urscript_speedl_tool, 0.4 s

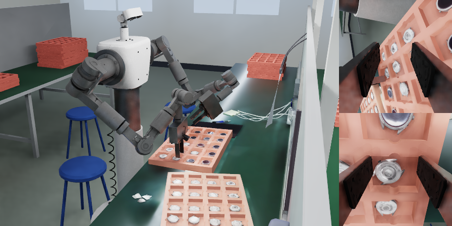R 52 826 1663, 5 100 -2, -34 0 -94, 51. L 139 739 1913, -76 57 -30, 45 80 39, 34. Camera 888, 0 34 94, 100 0 0

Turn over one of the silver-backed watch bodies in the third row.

speedl(in_tool([-0.049, -0.002, 0.007, 0.01, -0.01, 0.03]), a=5) # right
rq_move(117) # right
speedl(in_tool([0.000, 0.000, 0.000, 0.00, 0.00, 0.00]), a=5) # left
rq_move(162) # left
